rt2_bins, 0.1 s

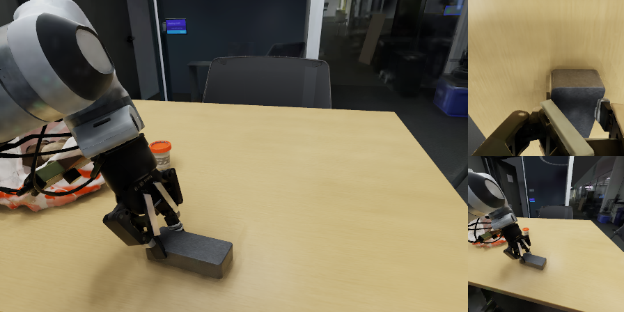R 401 -16 26, 10 -36 -93, 97 26 0, 47. Camera 172 -317 352, 71 54 -45, 60 -80 -2

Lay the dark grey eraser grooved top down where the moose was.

0 128 128 128 128 128 128 236
